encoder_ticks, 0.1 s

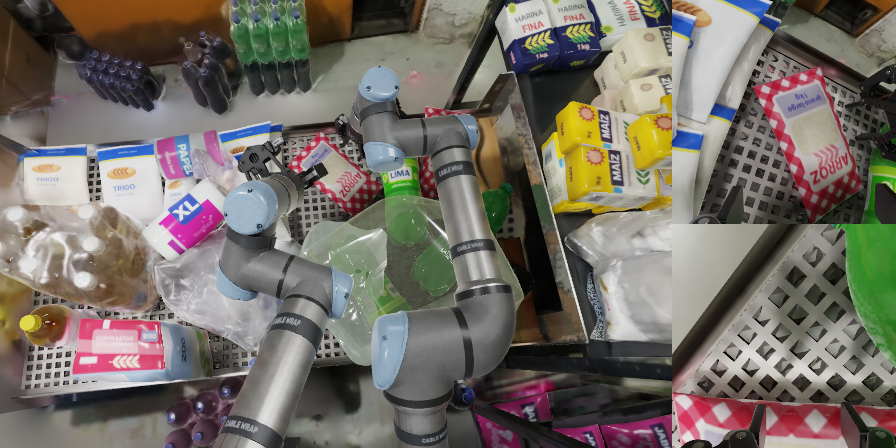R joints 94 -24 29 -97 -83 48, 879 -16 61, 5 13 -99, -69 -71 -12, 54. L joints 69 -69 96 -148 -91 -49, 726 110 212, 47 -19 -86, 37 -84 39, 87. Camera 365 46 1082, 29 -1 -96, -3 -100 0
3120,1773,2374,939,1106,2599,54,2830,1269,3138,363,1017,1485,87

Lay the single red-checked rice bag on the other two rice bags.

3120,1773,2374,939,1106,2599,54,2822,1412,3094,251,994,1403,87
